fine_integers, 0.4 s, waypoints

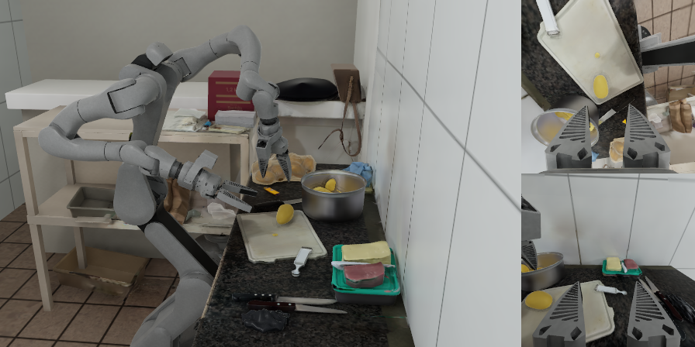R 357 -273 206, 93 -3 -36, -2 -100 3, 119. L 416 -4 193, 9 33 -94, -96 28 1, 89. Camera 539 -1766 847, -10 93 -34, 99 10 0
35662,-27321,20617,25621,-68,17547,11852,41624,-377,19251,-17043,22876,3089,8872

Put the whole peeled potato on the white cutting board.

35662,-27321,20617,25621,-68,17547,11852,41273,-238,19380,-17179,22841,3174,9014
